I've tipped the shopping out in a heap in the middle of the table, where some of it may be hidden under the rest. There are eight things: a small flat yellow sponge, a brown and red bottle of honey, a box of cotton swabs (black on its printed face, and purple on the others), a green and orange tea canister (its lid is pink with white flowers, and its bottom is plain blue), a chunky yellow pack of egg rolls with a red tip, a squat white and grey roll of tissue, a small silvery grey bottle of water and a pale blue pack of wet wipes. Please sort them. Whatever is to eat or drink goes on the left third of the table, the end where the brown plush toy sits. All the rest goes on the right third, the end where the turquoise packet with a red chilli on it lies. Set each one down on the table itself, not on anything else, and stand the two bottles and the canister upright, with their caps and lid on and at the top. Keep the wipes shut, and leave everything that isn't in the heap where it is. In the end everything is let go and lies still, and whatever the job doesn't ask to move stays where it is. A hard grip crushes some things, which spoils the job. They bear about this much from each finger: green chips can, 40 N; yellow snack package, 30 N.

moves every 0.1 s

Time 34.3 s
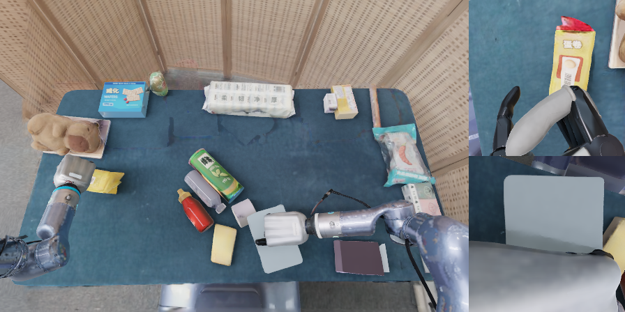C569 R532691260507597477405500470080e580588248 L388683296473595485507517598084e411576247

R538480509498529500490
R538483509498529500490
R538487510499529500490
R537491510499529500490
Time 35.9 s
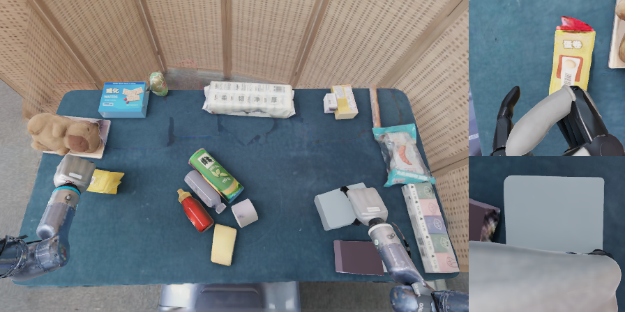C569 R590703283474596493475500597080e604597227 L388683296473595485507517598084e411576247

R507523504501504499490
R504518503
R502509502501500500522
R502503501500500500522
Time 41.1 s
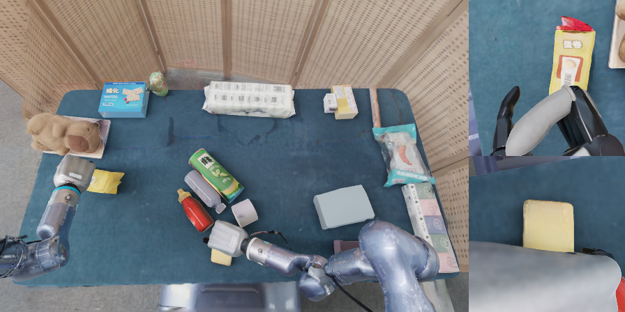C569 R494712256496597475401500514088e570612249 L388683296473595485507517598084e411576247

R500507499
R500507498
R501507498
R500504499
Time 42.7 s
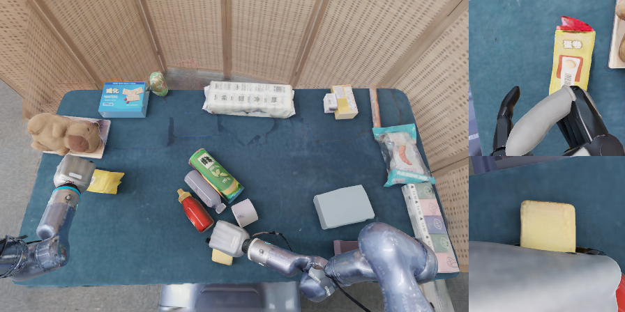C569 R495712256496597475401499515053e571612249 L388683296473595485507517598084e411576247

R498475499
R497470498
R497470497
R496481497
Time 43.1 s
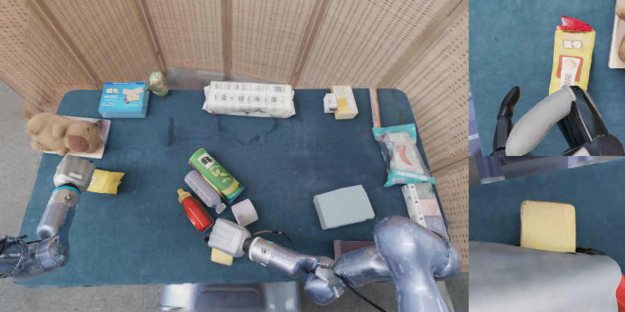C569 R495702257495597475401499515053e572604250 L388683296473595485507517598084e411576247

R497493498
R499499499
hold
hold
R505484504500502500490
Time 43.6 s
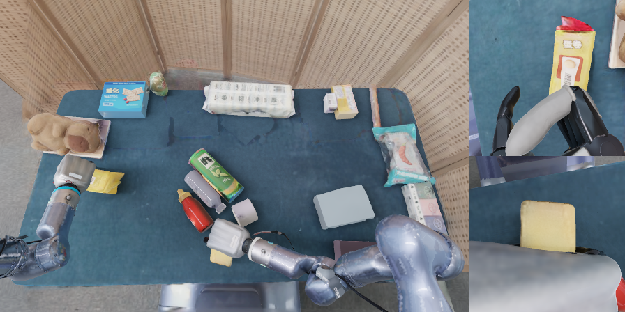C569 R494701256495597475401499515053e572603250 L388683296473595485507517598084e411576247

R510469508500505500490
R518457516500510501490
R525453519499514501490
R536458528500519501490
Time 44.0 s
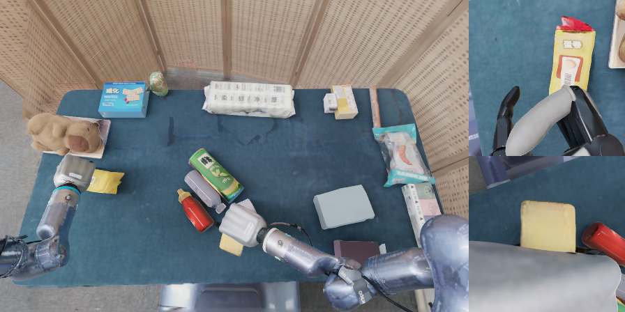C569 R505684265491597476405500532053e579586248 L388683296473595485507517598084e411576247

R540466530500520501490
R547479534499523500490
R549487538500524500490
R550494538501525500490
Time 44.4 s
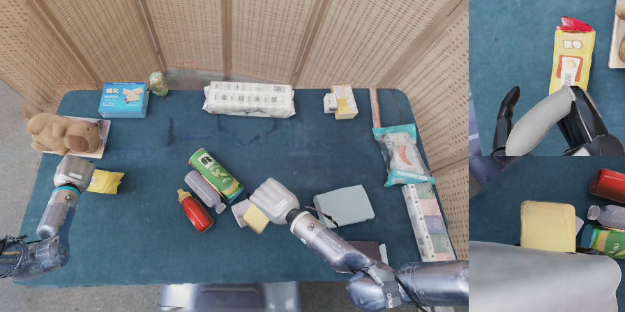C569 R524676279484596479421500561053e585576242 L388683296473595485507517598084e411576247

R551497540501525500490
R552499541501525500490
R553499543501525500490
R552498543501525500490
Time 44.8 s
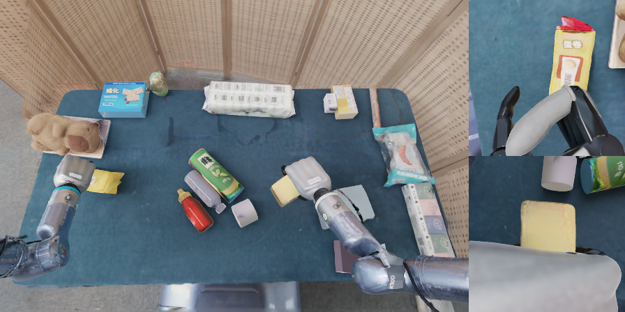C569 R543676293478596485445500583053e587574240 L388683296473595485507517598084e411576247

R551497544501525499490
R550499544501524499490
R549502544502523500490
R549511542501523500490
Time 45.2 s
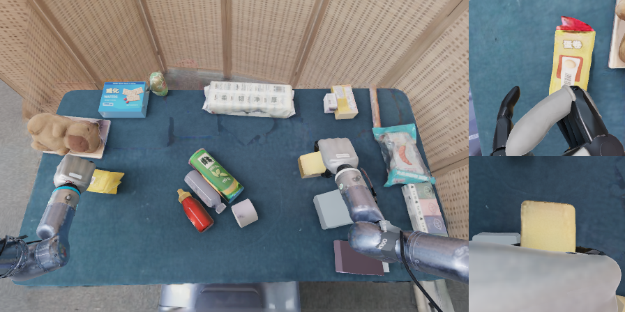C569 R567678312473596495483500599053e583576243 L388683296473595485507517598084e411576247

R549518541501523499490
R540533535501519498490
R534544530501515498490
R523551520501510499490
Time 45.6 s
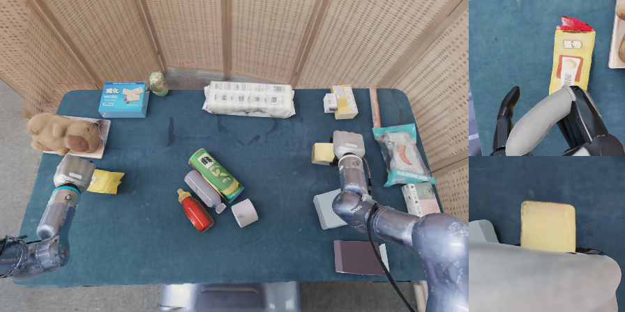C569 R581693324474596501508501600053e576592249 L388683296473595485507517598084e411576247

R520549515502507499490
R513541509501504499490
R510534507501503499490
R507523506
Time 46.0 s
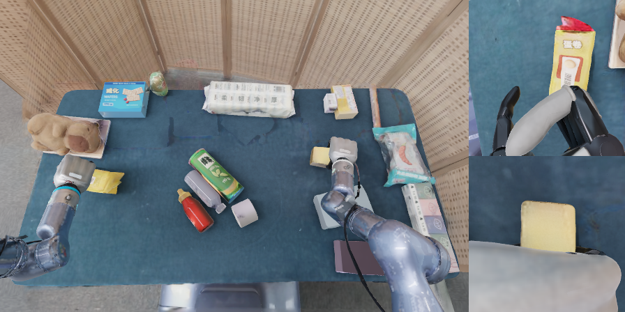C569 R584710327474596503513500599053e573610249 L388683296473595485507517598084e411576247

R505518503
R504508502501500500535
R504502501500500500535
R503500500500501499525
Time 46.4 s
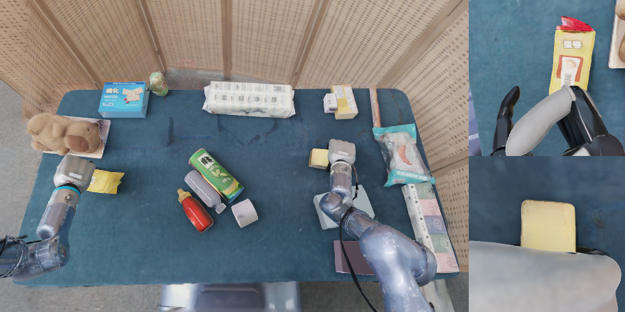C569 R585714327474596504514500599073e571615248 L388683296473595485507517598084e411576247

R502500501500500499507
R500500501
hold
hold
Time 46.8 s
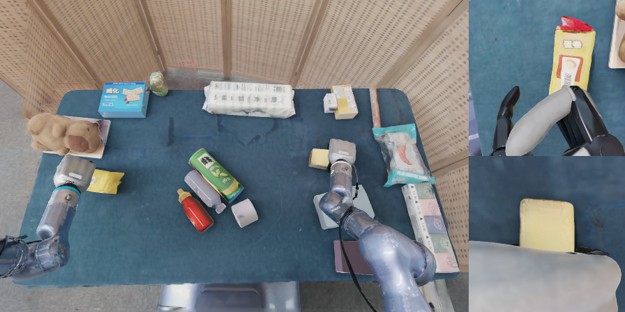C569 R585714327475597504513500599075e571615248 L388683296473595485507517598084e411576247

hold
R503486499
R506472499
R501464496501499503500
R492466489499496507500
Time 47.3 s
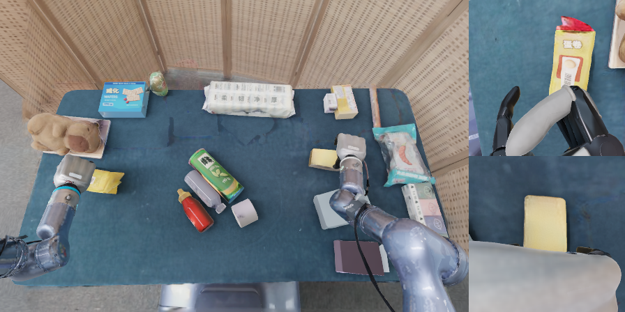C569 R587702327473596505512499599075e578604248 L388683296473595485507517598084e411576247

R470485476498491516506
R454500468498487523506
R447512459496486527507
R449507463497487526506
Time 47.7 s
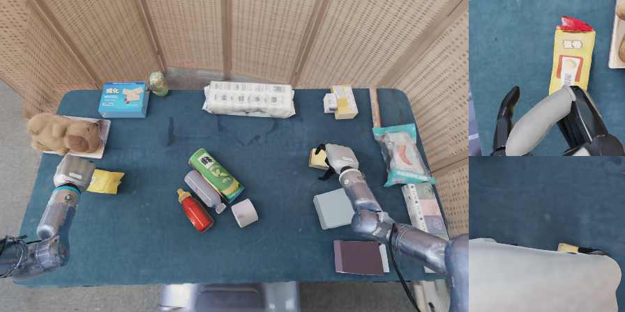C569 R569701315445583494493502600079e592600239 L388683296473595485507517598084e411576247

R453504467498488526507
R455503471498488524506
R477503482498494515505
R483501489500496513506
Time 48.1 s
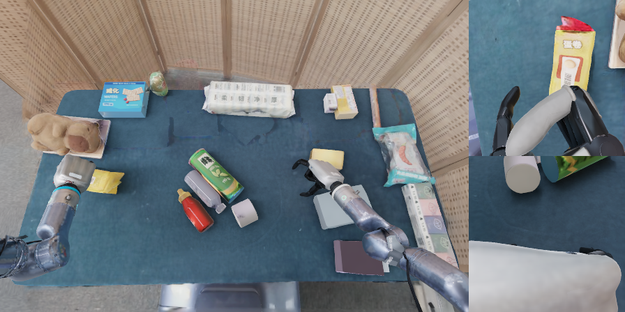C569 R553702304424563482477500597082e601611226 L388683296473595485507517598084e411576247

R483500490501495511506
R472505480499491514500
R461504474500488520505
R452507468501485522505
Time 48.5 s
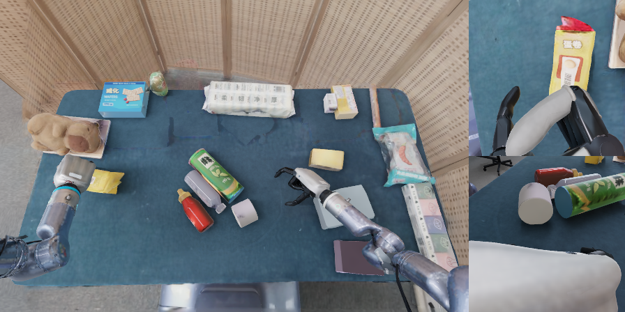C569 R537703294413540470465494594085e597618228 L388683296473595485507517598085e411576247

R458508472501488518506
R463507478501491513505
R473506485501495507500
R480506490501498503500
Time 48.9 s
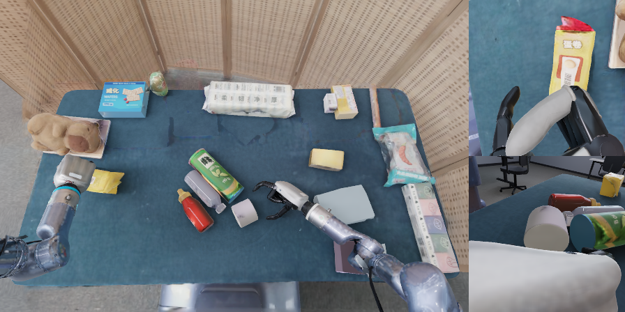C569 R523705285412526461457487589087e589629228 L388683296473595485507517598085e411576247

R491502497
R497500499
hold
hold
R498500500
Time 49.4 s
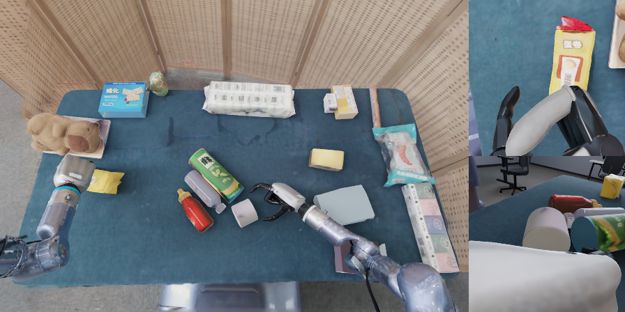C569 R521706285411525461457486589087e588630228 L388683296473595485507517598085e411576247

R495501499501500499500
R494502498
R493501497
R494502498
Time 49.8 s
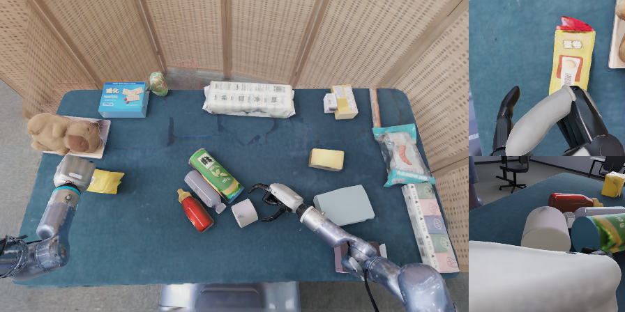C569 R519707284412526461456486589087e588630228 L388683296473595485507517598085e411576247

R493501497
R493501497
R493501497
R493502497
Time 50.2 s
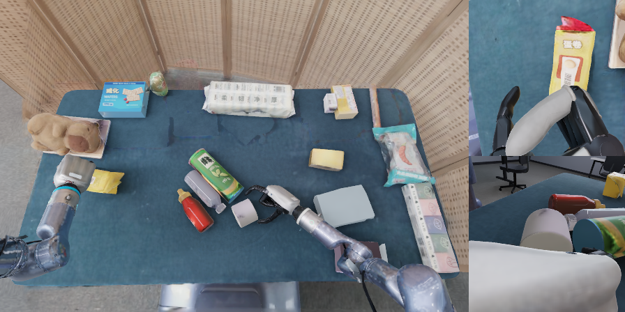C569 R517707283412526461456486589087e588631227 L388683296473595485507517598085e411576247

R493502498
R493502498
R494501497
R494501497
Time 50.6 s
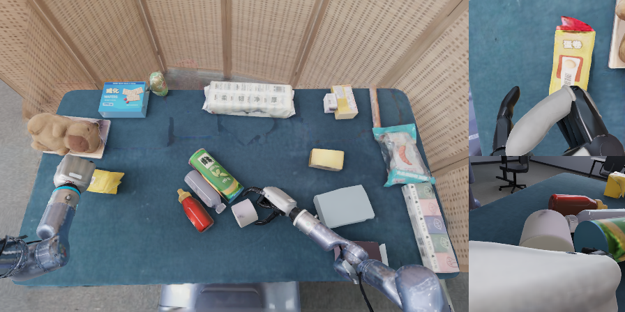C569 R515708282412526461456486589087e587632227 L388683296473595485507517598085e411576247

R493501497
R493501497
R496501498
hold
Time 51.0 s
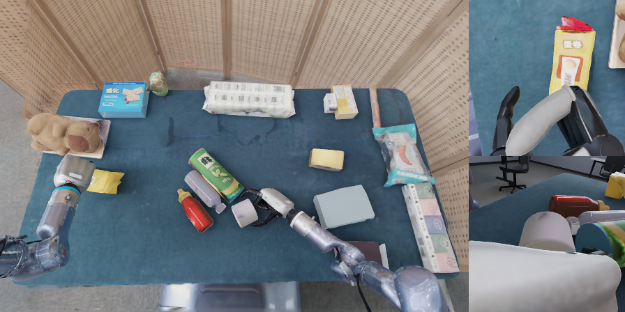C569 R513709281412526461456486589087e587632227 L388683296473595485507517598085e411576247

hold
hold
hold
R499500500499499500460
R498500500499499500460
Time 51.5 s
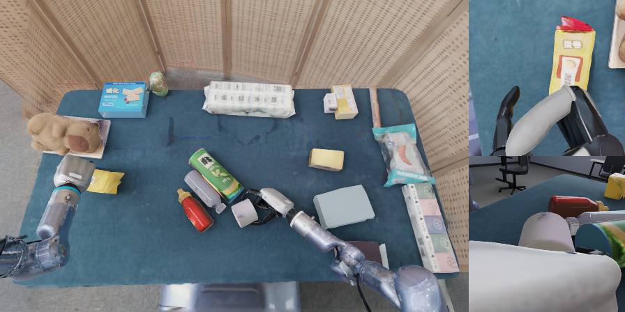C569 R513708281412525461457486589074e587632227 L388683296473595485507517598085e411576247

R499501500500499499460
R500501499500500500460
R500500499500500500460
R499500499500500500460
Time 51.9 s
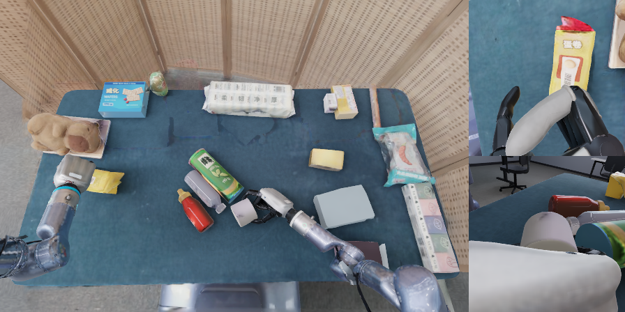C569 R512709281412526460456486589058e587632227 L388683296473595485507517598085e411576247

R499495500
R500490500
R500480501
R499474500
